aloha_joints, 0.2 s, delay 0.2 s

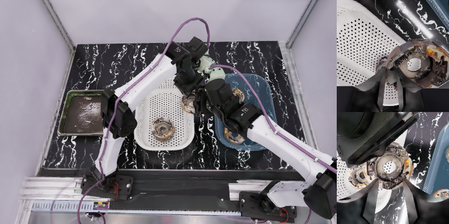R joints 47 79 66 -23 14 23, 289 -26 229, 71 42 -56, 39 -90 -18, 41. L joints -38 122 125 -76 3 2, 343 29 192, 21 -24 -95, -66 -75 4, 18. Camera -161 -2 973, 47 10 -88, 13 -99 -4
[-0.663, 2.122, 2.183, -1.319, 0.061, 0.040, 0.21, 0.828, 1.379, 1.156, -0.396, 0.241, 0.394, 0.48]

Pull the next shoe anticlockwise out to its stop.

[-0.650, 2.115, 2.200, -1.337, -0.014, -0.046, 0.00, 0.800, 1.476, 1.277, -0.508, 0.377, 0.654, 0.48]
